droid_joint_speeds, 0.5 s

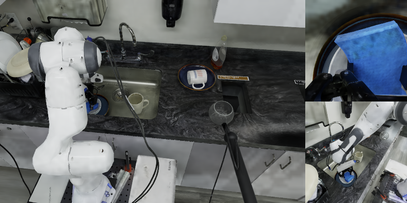R joints 10 33 9 -116 7 126 39, 453 191 -71, -42 6 -91, 43 89 -14, 59. Camera -263 -297 944, 62 9 -78, 14 -99 0

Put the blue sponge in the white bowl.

[0.00, -0.01, 0.00, -0.01, 0.00, 0.00, -0.01, 0.12]
